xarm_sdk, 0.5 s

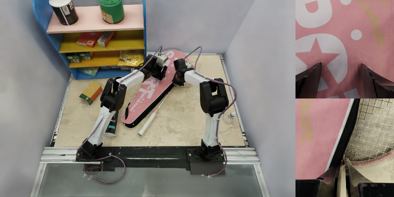R 469 -181 31, 52 -7 -85, -34 -93 -14, 5. L 536 -74 54, 59 -58 -56, -66 -74 7, 60. Camera -166 10 954, 49 0 -87, 1 -100 0
right.set_servo_cartesian([468.8, -180.9, 30.9, -170.9, -30.8, -25.1])
right.set_gripper_position(46)
left.set_servo_cartesian([536.5, -74.2, 54.1, 172.5, -55.3, -35.5])
left.set_gripper_position(592)

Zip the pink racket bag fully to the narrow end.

right.set_servo_cartesian([403.0, -131.7, 30.9, -170.0, -26.1, -24.3])
right.set_gripper_position(0)
left.set_servo_cartesian([539.0, -67.1, 40.3, 173.0, -53.7, -36.0])
left.set_gripper_position(597)
